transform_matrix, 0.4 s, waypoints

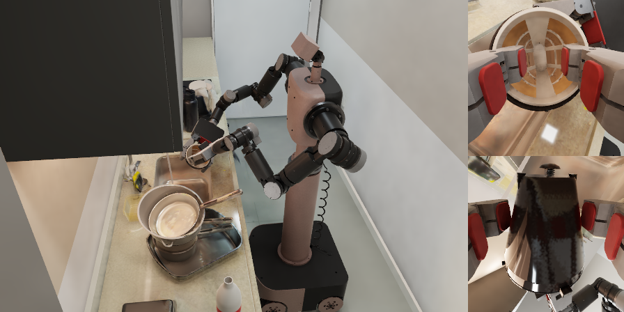R 530 -30 68, 39 89 -24, -84 24 -49, 88. L 510 -21 116, 31 -73 -62, -83 -52 20, 61. Camera 510 1557 1190, -9 -82 -56, -99 11 0
right matrix: 0.373 -0.841 0.392 0.530 -0.397 0.237 0.887 -0.030 -0.839 -0.487 -0.245 0.068; gripper: 0.088
left matrix: 0.467 -0.830 0.306 0.510 -0.449 -0.521 -0.726 -0.021 0.762 0.202 -0.615 0.116; gripper: 0.061

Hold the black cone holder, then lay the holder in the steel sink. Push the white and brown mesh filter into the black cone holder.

right matrix: 0.365 -0.844 0.393 0.531 -0.389 0.245 0.888 -0.030 -0.846 -0.477 -0.239 0.068; gripper: 0.038
left matrix: 0.467 -0.829 0.306 0.511 -0.449 -0.521 -0.726 -0.023 0.762 0.202 -0.615 0.113; gripper: 0.085
